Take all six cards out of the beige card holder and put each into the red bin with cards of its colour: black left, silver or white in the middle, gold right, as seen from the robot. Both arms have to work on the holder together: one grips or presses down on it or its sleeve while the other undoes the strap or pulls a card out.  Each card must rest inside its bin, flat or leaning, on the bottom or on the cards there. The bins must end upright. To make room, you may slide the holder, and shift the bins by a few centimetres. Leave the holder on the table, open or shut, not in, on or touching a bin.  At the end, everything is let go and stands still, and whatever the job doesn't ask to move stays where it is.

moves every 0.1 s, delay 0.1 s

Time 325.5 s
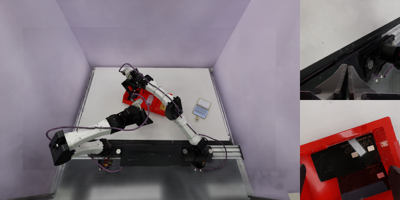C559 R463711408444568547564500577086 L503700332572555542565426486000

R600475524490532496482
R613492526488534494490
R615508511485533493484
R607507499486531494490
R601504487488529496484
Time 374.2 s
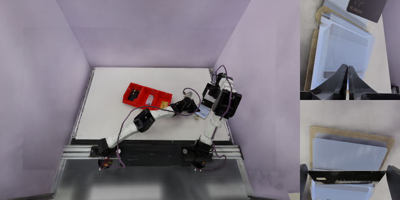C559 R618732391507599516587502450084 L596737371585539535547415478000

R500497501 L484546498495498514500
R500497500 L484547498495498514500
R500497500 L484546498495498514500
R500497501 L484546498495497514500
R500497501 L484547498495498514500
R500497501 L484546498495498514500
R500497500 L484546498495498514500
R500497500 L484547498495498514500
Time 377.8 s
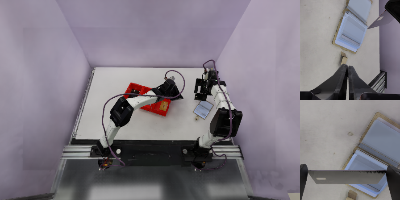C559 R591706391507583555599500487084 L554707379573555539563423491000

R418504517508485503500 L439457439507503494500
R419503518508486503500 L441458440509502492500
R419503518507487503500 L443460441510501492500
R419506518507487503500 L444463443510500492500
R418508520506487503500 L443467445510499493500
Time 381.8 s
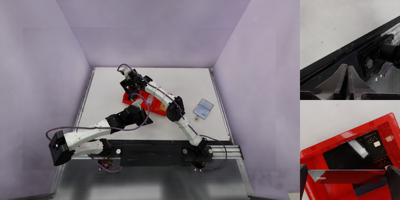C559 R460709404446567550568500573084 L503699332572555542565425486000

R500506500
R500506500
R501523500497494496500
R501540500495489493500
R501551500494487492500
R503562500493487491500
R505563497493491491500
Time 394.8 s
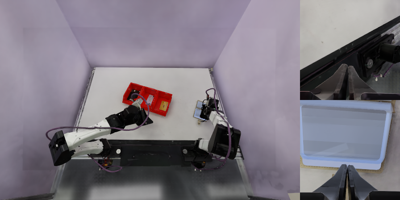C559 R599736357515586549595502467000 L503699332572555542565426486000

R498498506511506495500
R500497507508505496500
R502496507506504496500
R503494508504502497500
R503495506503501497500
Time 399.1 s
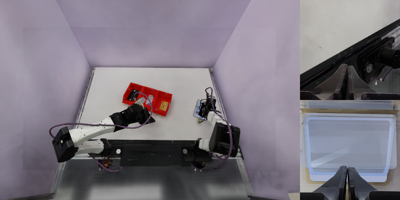C559 R599736363521581555593501463000 L506700334572556541566426486000

R509487520 L572492554504496489500
R511493526 L574479556506496485500
R513503530 L574480557506496486500
R514507533497500500500 L572487557504495488500
R516505537 L569494551503495490500
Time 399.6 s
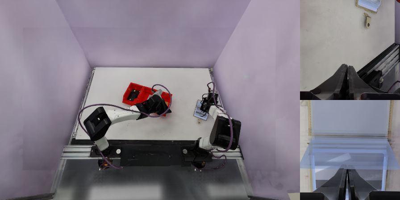C559 R603733373522580556593501463000 L537707356573553543563423488000

R517502541 L567497547502495490500
R510496522492500503538 L563502534502496492500
R501492501483500507538 L562506523501496493500
R493494482474500510540 L560513508501497495500
R488502468466500512533 L561518494500498497500
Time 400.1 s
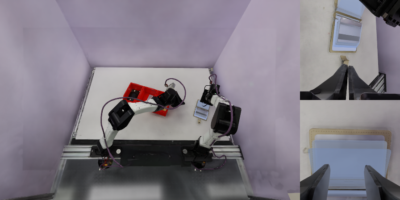C559 R609731387521582553593501462038 L562710372575547547558419488000

R485518460461501511540 L560523484
R484527456458501510536 L558527481
R485523459467501507517 L549529484499497500500
R488513464477501504506 L542530488499496501500
R490504471486501502500 L528529493499496501500
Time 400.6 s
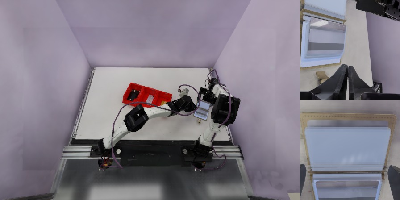C559 R608735383512597523593498463088 L586720366577544546555418486000

R492499479491501501500 L519527498499496501500
R494498484493501500500 L512526499499496501500
R494498486494501500500 L512523500499496500500
R495498488495501500500 L509515499500497500500
R496498492497501500500 L506508497
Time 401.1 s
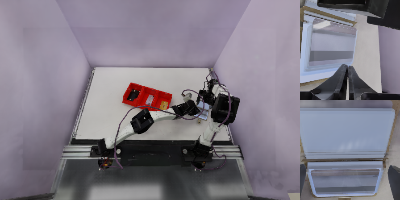C559 R606735378510598515593496463088 L593730366576545547556418488000

R498498495 L503502496
R500497498 L503497498
R500498500 L503497499
R500498501 L502497498
R500498501 L501500498
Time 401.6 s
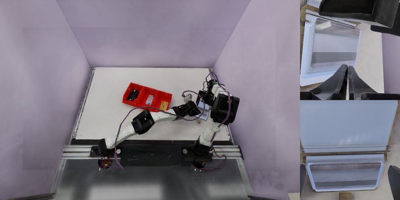C559 R605735376510599512592495462088 L594731365575545548556418488000

R500498501 L500503498
L499503499
L499503501
L499503501
L499503501
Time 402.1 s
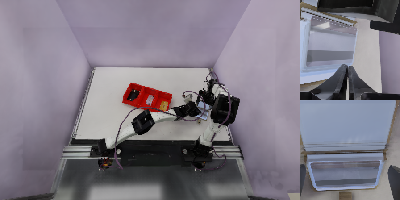C559 R606734377511599513592495462088 L595731365575545549556418489000

L499503500
L499503501
L499503500
L499502500
L499502501
L499503500
L499502500
L499502500
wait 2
L500502499
L500502499
hold
R500503499 L499504500
R499506499499500499500 L499507500
R499508498 L499509499
R499509498499501498500 L499510499
R500507499 L500508499
R501504500 L501506500
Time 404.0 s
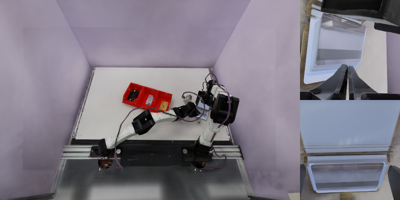C559 R605736376511599513593495463088 L594735364574547548558419489000

R502502501 L502501501
R502502500 L502498501501500497500
R503502500 L503496501501500497500
R502502500 L503495500501500497500
R502502499 L503494501501500497500
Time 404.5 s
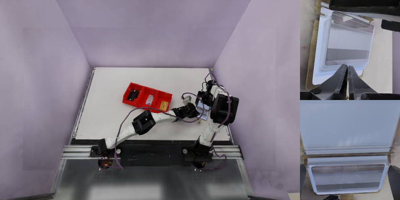C559 R605737376512598513592494462088 L593737364574547548558419489000

R502502499 L503494501
R501502500 L502495501
R501502500 L501497500
hold
hold
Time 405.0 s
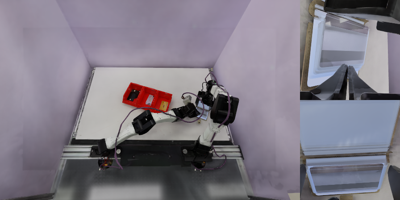C559 R605737376513598513592493461088 L594736364575545548556418489000

hold
L500498500
hold
L500498500
L500498500
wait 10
L500501500
L500503501
L501505501
L501507500
L501511500
L500516500
L499521500
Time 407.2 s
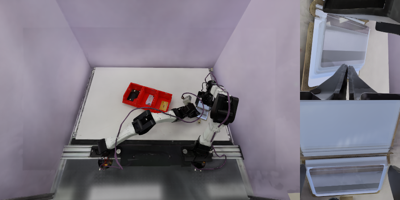C559 R605737376512599512592493461088 L594736364575545549556418489000

L498526500
L498530499
L498530499499501502500
L496530498499501503500
L494535498498501506500
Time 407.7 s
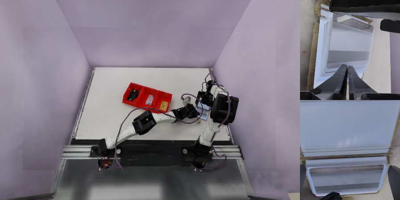C559 R605737376513598512592493461088 L594738364576543549554417488000

L492538496497501507500
L491541496497501508500
L490543495497501509500
L489546495497500510500
L488549495496500511500
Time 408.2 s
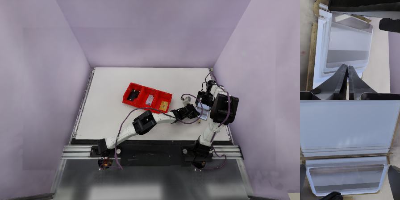C559 R605737376513598512592493461088 L595738364577541548553416488000

L487551495496500512500
L487552496496500512500
L487551495496500512500
L487551495496500512500
L487551495496500512500
L486551495496500512500
L486551496496500512500
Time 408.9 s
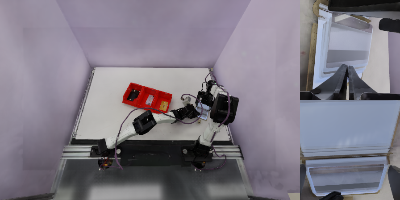C559 R605737376513598512592493461088 L595738364577541549552416488000

L486550495496500512500
L486550495496500513500
L486550494496500513500
L486550495496500513500
L486550495496500513500
R500501501 L485550495496500513500
R500502502 L485550495496500513500
R501502503 L485550495496500513500
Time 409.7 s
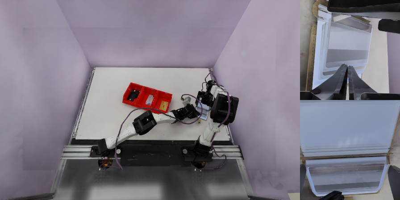C559 R605737376513598512592493461088 L595738364578540549551415488000

R501503502 L485549495496500513500
R501504501 L485549495496500514500
R500505500 L485549494495500514500
R500505500 L485549494495500514500
R500505500 L485548495496500514500
R501505499 L485548495496500514500
R502505499 L485548495496500514500
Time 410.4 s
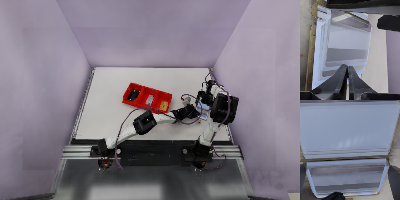C559 R605737377513598513592493461088 L595738364578539549551415487000

R502505498 L485548495496500514500
R502505497 L485548495496500514500
R501504495 L485547495496500514500
R501503494 L485547495496500514500
R501503493 L485547495496500514500
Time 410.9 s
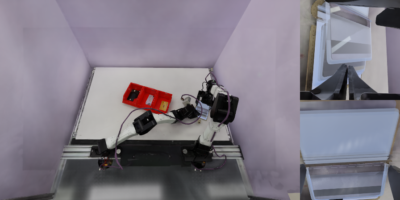C559 R606738378513598514592493461088 L595738364578539549551415487000

R501502493 L485547495496500514500
R500502493 L485548495496500514500
R500502494 L485547495496500514500
R499502494 L485548495496500514500
R499502494 L485547495496500514500
R499502494 L485548495496500514500
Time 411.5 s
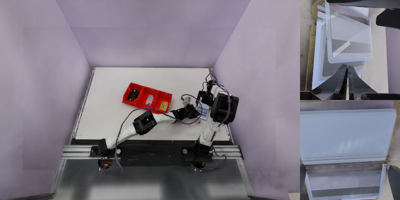C559 R606738378513598514592493461088 L595738364578539549550415487000

R499502494 L485547495496500514500
R499502495 L485548495496500514500
R499502495 L485548495496500514500
R499501496 L485548495496500514500
R499501496 L485548495496500514500
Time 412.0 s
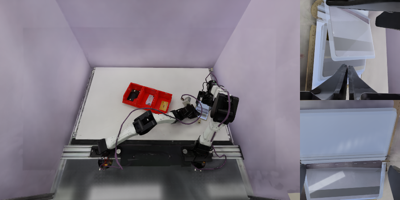C559 R606738377513598513592493461088 L595738364578539549550415487000

R499501496 L484548495496500514500
R499501496 L484547495496500514500
R499501496 L485547496496500514500
R499498497 L485548495496500514500
R499496497 L485548495496500514500
R500494499 L485548495496500514500
R500492500 L485547495496500514500
R502491503 L486537495496500513500
R503490507 L488527496496500512500
R503490508 L490517497497500511500
R503492509 L491508497497500510500
R504493510 L493500497498501509500
